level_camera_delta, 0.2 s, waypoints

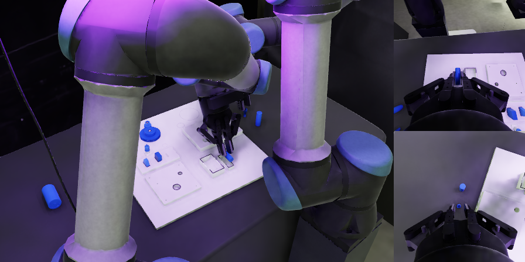R 145 782 1044, 20 97 -15, -62 0 -78, 25. L 76 771 827, 25 88 -40, -85 0 -52, 13. Camera 835, 0 65 76, 100 0 0

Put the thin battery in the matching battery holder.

R500500500500500500501 L499509499499500500487
